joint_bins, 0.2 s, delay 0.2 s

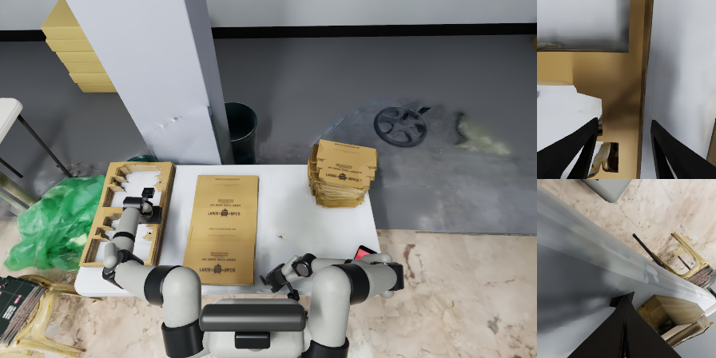R joints -33 45 -87 -101 -115 -24 -4, 223 -17 14, -1 55 -84, -64 64 42, 0. L joints -33 49 -30 -61 49 53 -13, 473 457 85, 26 1 -96, 1 -100 -1, 51. Camera -81 -35 1260, 53 1 -85, -1 -100 -1

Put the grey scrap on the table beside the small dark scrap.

123 127 123 130 131 131 129 0 126 132 127 122 134 131 131 146
